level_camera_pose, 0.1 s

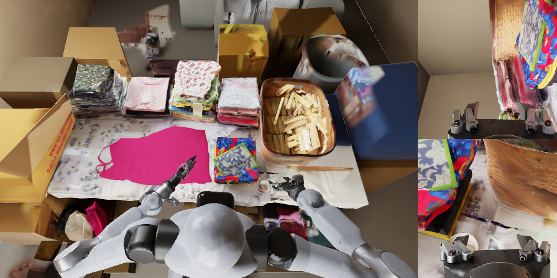R 389 1216 456, -18 77 61, 96 0 28, 82. L -53 1085 510, 64 0 77, -5 100 4, 64. Camera 1323, 1 86 50, 100 -2 0
R597804364482577561596500528082 L487771377564500577495600504064

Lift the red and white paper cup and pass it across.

R597804364480577561595500532082
